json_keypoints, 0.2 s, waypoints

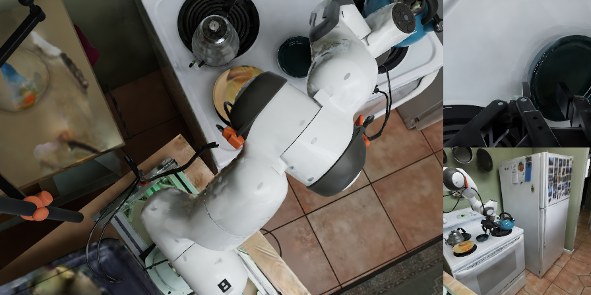R 578 169 57, -15 26 -95, -47 83 30, 34. Camera 58 -16 1229, 12 15 -98, 77 -64 0
{"arm": {"points": [596.3, 137.7, 171.2, 590.9, 146.6, 48.6, 565.2, 191.6, 65.0]}}

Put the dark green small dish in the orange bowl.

{"arm": {"points": [599.2, 146.0, 141.9, 596.1, 152.4, 19.1, 570.4, 198.0, 34.2]}}
